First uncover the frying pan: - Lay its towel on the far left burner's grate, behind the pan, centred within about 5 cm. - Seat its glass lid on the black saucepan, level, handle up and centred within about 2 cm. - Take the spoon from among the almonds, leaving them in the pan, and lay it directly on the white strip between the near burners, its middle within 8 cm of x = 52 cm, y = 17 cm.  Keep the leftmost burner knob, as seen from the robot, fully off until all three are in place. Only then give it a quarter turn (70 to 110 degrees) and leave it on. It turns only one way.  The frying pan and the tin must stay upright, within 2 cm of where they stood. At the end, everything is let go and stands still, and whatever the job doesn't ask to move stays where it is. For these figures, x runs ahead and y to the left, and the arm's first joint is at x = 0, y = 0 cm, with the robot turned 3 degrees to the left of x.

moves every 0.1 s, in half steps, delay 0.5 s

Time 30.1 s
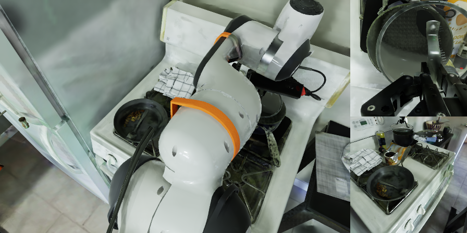C553 R575645384508598519408500538016e499585275

hold
hold
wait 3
R518510500
R535522496498498498490
R545530493
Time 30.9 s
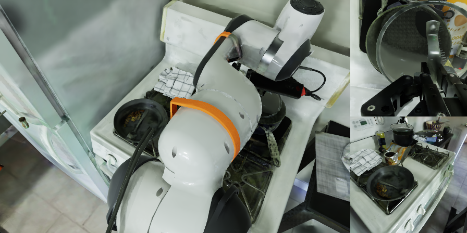C553 R574644384507598519408499538016e499585274

R553536494
R546536499
R536534506
R521532510
R513530511
R511522511
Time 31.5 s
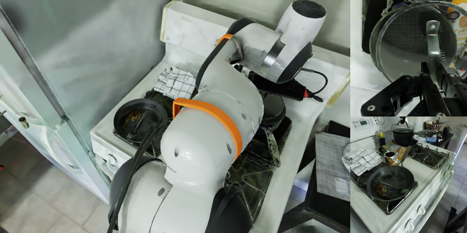C553 R577646383508598519407500537016e499585274

R509516507
R511508507
R511508507
R510508505
R510508505
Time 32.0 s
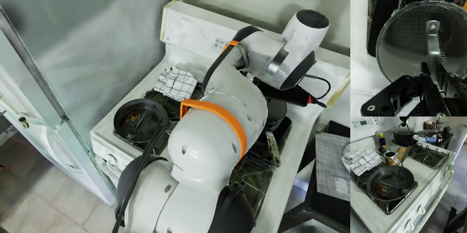C553 R581651382508598519407501537016e501587276

R510508505
R510508505
R508506505
R508506505
R504504504
R502502504
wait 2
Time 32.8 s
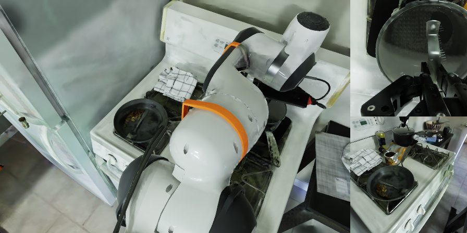C553 R582652382508598519407500537016e501587276

hold
hold
hold
hold
hold
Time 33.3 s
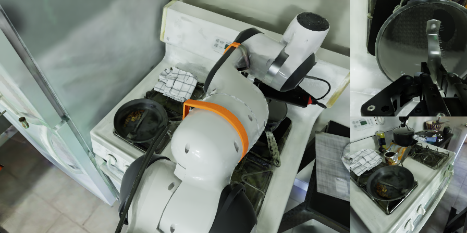C553 R583653383508598519407501537016e502588277

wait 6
R498500498500498500524
R498500498500498500524
R498500498500498500524
R500500498500498500516
R500500500500500500507
hold
hold
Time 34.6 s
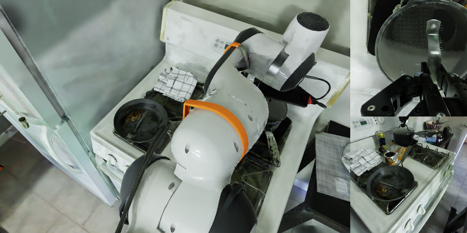C553 R583653383508598519407501537020e502589277

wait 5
R498472496
R497444494
R475424487
R456414479
R408440474502500498500
R369470468
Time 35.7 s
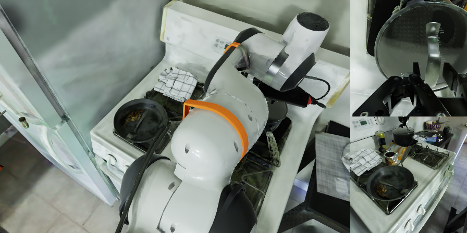C553 R582653383508598519407500537040e502588276

R331502460500502496500
R312520456502502496500
R304530449504502496500
R305532441506502497500
R308532437506502497500
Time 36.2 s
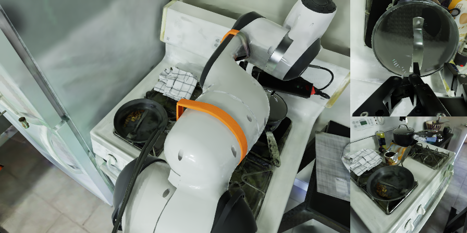C553 R576641383507597521406499535040e499584272

R310530437508502497500
R311528440508500497500
R313528442509500495500
R317532444509500495500
R320536449511502495500
